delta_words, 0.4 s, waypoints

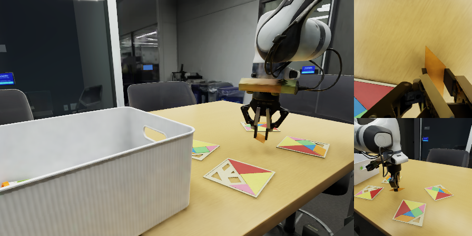R 258 222 614, -3 100 1, -87 -3 49, 29. Camera 273, 0 26 97, 100 2 0

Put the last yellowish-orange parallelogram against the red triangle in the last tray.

R left 99 down 5 near 83 tipaway 2 cw 10 tipleft 2 close 29
